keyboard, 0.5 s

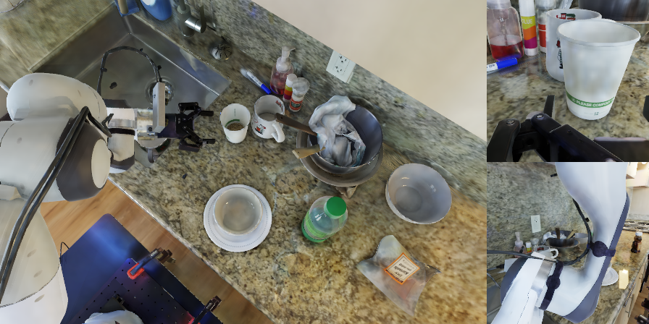R -83 877 457, 97 24 9, 9 -1 -100, 88. Camera 933, 0 93 37, 100 0 0

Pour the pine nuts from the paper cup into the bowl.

> d34 f7 w2
